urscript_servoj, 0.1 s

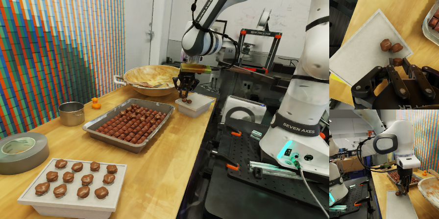R joints -10 13 -11 -143 6 156 30, 443 -176 88, 1 0 -100, 83 56 1, 24. Camera 194 665 417, 34 -83 -44, -90 -42 11
servoj([-0.1701, 0.2189, -0.1934, -2.4892, 0.1065, 2.7226, 0.5225])
rq_move(182)

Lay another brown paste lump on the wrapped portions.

servoj([-0.1632, 0.1720, -0.2107, -2.4945, 0.0750, 2.6644, 0.5413])
rq_move(183)
